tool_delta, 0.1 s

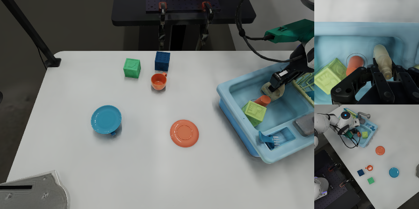R 392 468 309, -1 100 -1, 92 1 38, 27. Camera 558, 0 89 46, 100 0 0

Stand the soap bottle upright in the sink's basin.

R499497502500500501474
